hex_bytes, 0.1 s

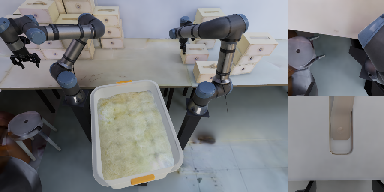R 385 964 1314, 14 99 0, 7 -1 -100, 87. L -715 760 833, -1 100 5, 98 0 18, 88. Camera 1057, 2 78 63, 100 -2 0

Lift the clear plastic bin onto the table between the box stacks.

7FD8027C88008008000027D87E180E8007F37F9000
